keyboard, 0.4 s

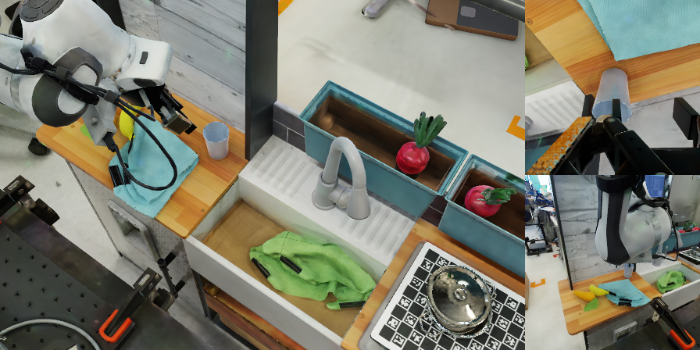R -146 777 603, 39 91 15, -50 7 86, 51. Camera 876, 0 85 53, 100 0 0

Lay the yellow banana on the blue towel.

> a27 r1 w7 k5 q15 j2
